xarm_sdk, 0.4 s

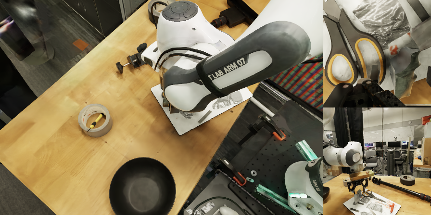R 462 161 36, 0 0 -100, -84 55 0, 56. Camera 220 401 656, 35 -29 -89, -64 -77 0
arm.set_servo_cartesian([462.1, 161.0, 35.7, 179.9, 0.2, -123.1])
arm.set_gripper_position(605)

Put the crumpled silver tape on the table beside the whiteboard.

arm.set_servo_cartesian([461.2, 160.7, 37.7, 179.9, 0.4, -123.2])
arm.set_gripper_position(604)
